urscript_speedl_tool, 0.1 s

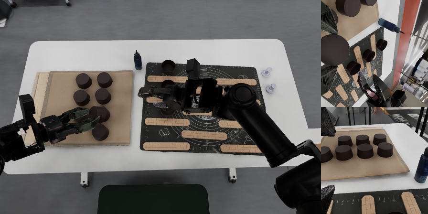R -42 735 324, -77 61 20, 61 79 -8, 84. L -209 725 265, 76 40 50, 65 -49 -59, 58. Camera 854, 2 93 38, 100 -2 0

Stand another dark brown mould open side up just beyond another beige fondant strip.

speedl(in_tool([-0.029, -0.067, 0.024, 0.51, -0.13, 0.49]), a=5) # right
rq_move(25) # right
speedl(in_tool([0.042, 0.041, 0.059, -0.31, 0.36, -0.24]), a=5) # left
rq_move(125) # left
